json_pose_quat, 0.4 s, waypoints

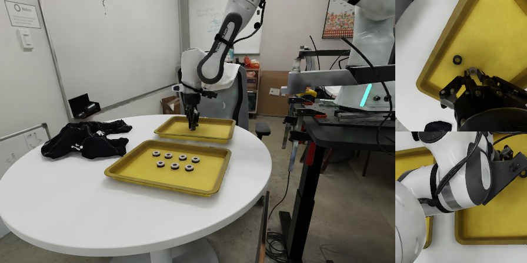R 636 -14 15, 1 1 -100, -57 82 0, 25. Camera 403 872 342, 21 -91 -36, -97 -22 -1
{"arm": {"position": [0.636, -0.014, 0.015], "rotation": [0.004, -0.298, 0.955, 0.001], "gripper": 0.025}}

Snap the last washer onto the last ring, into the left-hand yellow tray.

{"arm": {"position": [0.634, -0.038, 0.052], "rotation": [0.000, -0.298, 0.955, 0.000], "gripper": 0.000}}
